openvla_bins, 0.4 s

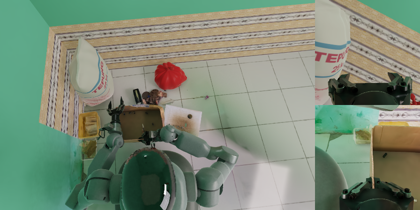R -134 244 1320, -67 26 69, -7 -95 29, 4. L -282 -38 1293, -9 -86 50, 87 -31 -38, 89. Camera 1584, -1 -34 -94

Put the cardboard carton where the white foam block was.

95 134 140 128 127 128 0 128 128 128 128 128 128 234
